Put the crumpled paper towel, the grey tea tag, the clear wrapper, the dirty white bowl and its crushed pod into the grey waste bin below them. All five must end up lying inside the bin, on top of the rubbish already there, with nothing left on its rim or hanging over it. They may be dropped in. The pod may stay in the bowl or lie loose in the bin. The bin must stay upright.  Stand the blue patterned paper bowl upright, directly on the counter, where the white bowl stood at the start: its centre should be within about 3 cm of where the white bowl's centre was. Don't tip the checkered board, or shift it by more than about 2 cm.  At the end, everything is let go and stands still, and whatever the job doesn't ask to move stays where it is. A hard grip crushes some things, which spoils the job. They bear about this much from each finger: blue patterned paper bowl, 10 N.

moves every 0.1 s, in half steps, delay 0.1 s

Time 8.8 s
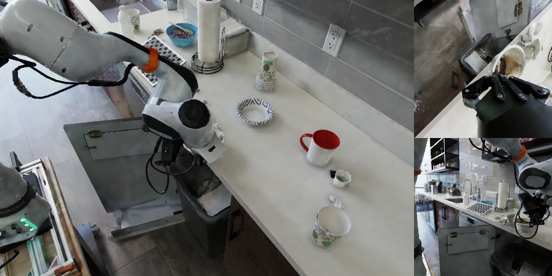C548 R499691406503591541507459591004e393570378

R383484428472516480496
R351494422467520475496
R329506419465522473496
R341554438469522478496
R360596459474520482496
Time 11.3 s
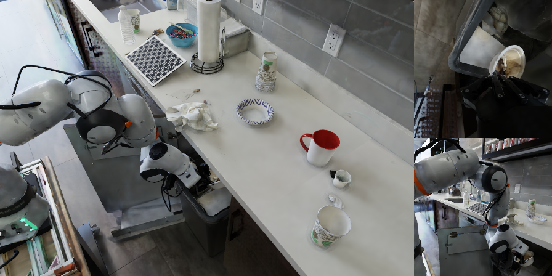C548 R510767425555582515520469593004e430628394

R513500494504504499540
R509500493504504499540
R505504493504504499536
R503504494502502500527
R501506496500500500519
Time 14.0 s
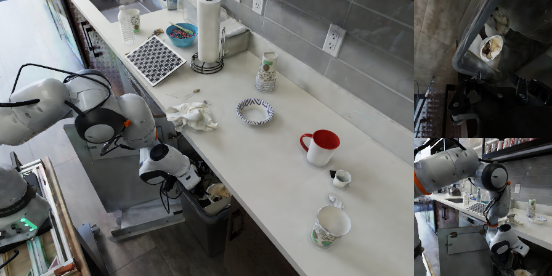C548 R507767422550585515521472594084e429623393

R363362439468464546500
R364338449470460544500
R368322458472456541500
R390308477477452533500
R410302492482450526500
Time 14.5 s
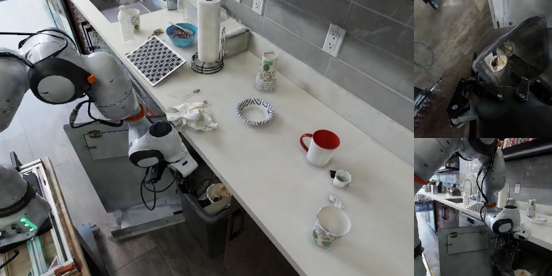C548 R488745412523597505505493600088e414592391

R436298508488448517500
R455298518492448511500
R469300524495448507500
R476302527495446505500
R485304538495442505500
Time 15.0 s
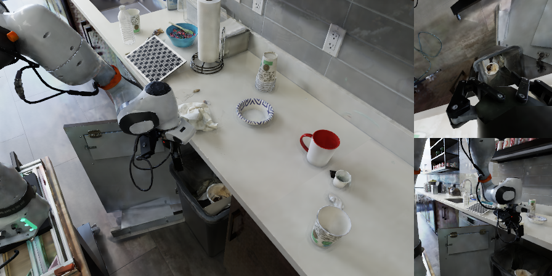C548 R479714413511599502480500598088e392570383

R491308551497438506500
R507326580497430506500
R520346606497422506500
R535386632497416506500
R547420650497414506500
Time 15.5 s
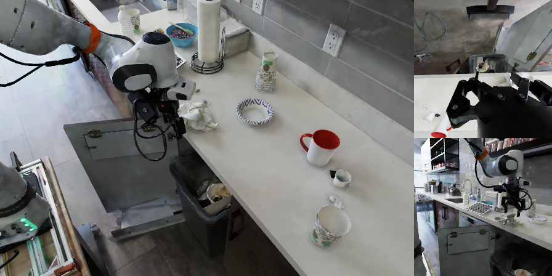C548 R475681420505600502447501585088e374562375

R559460665497412504500
R569490677497412506500
R575512676497416506500
R576522672497420506500
R569522646499434504500
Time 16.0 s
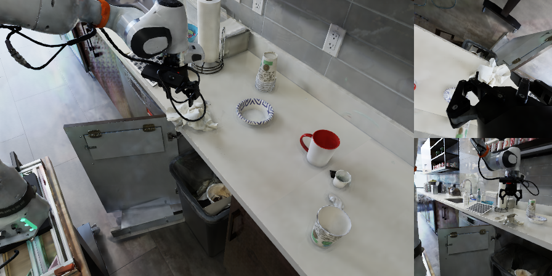C548 R481670446502600500410501544088e383567384

R560516623499446504500
R547508587502464502500
R536500561502476502500
R524496544504484501500
R518494535504488501500
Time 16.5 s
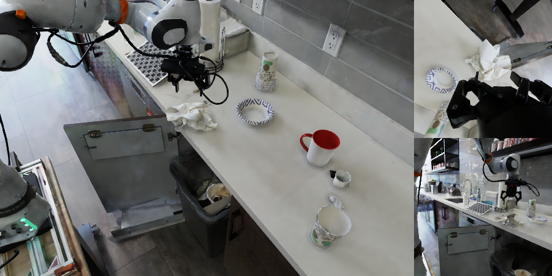C548 R487673460500600498403500523088e394575393

R514496532504488501500
R512496532504490501500
R510498530504492501500
R507502521504496501500
R504502513
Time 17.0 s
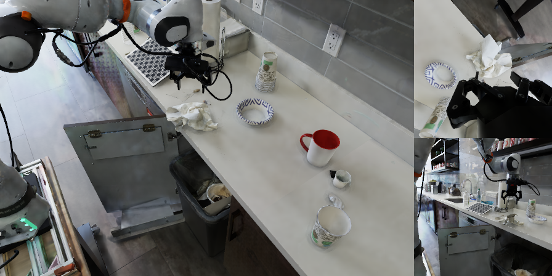C548 R489672463500600499402500519088e395576394

R501500504
hold
R496498499
R496498499
R494498497
R494498499
R494498499
